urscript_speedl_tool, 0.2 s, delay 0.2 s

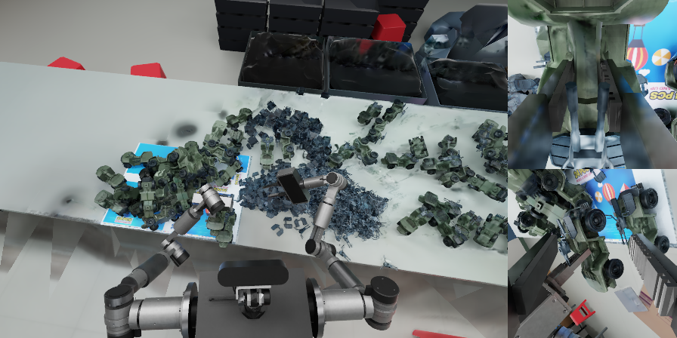R 73 1092 605, -78 61 15, 50 74 -44, 45. L -157 1188 557, 3 98 19, -99 1 14, 18. Camera 1384, 1 83 55, 100 -1 0

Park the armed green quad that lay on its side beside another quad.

speedl(in_tool([0.000, 0.000, 0.000, 0.00, 0.00, 0.00]), a=5) # right
rq_move(127) # right
speedl(in_tool([0.020, 0.134, 0.096, -0.02, 0.02, -0.03]), a=5) # left
rq_move(255) # left
